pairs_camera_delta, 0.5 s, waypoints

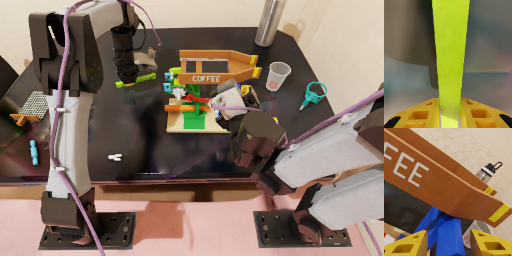R 112 -89 526, -1 -82 57, 83 -33 -46, 34. L -222 -165 720, -13 58 80, 36 78 -51, 14. Camera 547, 0 -57 -82

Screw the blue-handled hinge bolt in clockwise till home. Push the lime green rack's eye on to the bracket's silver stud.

R: position x=-1 y=+1 z=+0 rotation rx=+0.1 ry=+34.4 rz=-23.8 grip=+1 | L: position x=+0 y=+0 z=+0 grip=-14
